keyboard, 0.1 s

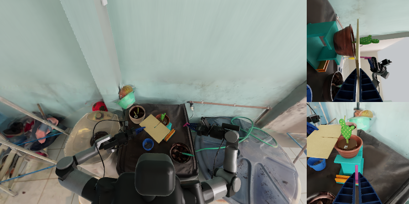R 286 814 488, -77 38 51, 55 0 83, 5. L -61 854 479, 89 0 46, 4 -100 -8, 4. Camera 1063, 1 75 66, 100 -1 0

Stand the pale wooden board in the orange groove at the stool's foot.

R> x5 L> d4 r5 s8 i4 e1 j1 x4
